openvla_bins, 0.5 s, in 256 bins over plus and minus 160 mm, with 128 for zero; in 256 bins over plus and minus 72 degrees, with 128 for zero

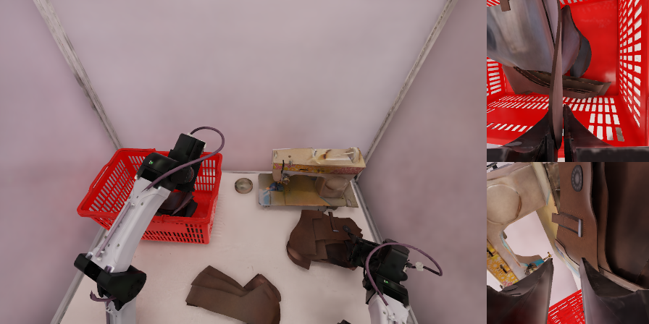R 365 264 768, 21 -14 97, -26 95 19, 25. L -191 67 735, -14 2 99, 95 29 13, 2. Camera 878, 0 -71 -71

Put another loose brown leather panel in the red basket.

144 140 149 129 134 129 75 105 153 191 107 121 145 0
